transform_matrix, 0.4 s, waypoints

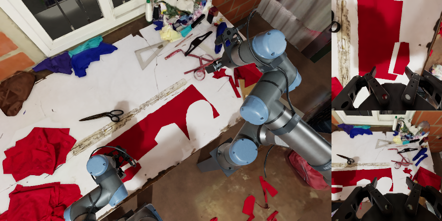R 369 -403 427, 47 -1 -88, 1 -100 2, 88. L 299 203 87, 5 -3 -100, -99 -16 -4, 87. Camera 102 30 1112, 28 -19 -94, -56 -83 0
right matrix: 0.884 0.009 0.468 0.369 0.018 -1.000 -0.014 -0.403 0.468 0.020 -0.883 0.427; gripper: 0.088
left matrix: 0.161 -0.986 0.045 0.299 -0.986 -0.163 -0.034 0.203 0.041 -0.039 -0.998 0.087; gripper: 0.087

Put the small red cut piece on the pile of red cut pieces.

left matrix: -0.031 -1.000 0.000 0.259 -1.000 0.031 0.002 0.185 -0.002 0.000 -1.000 0.050
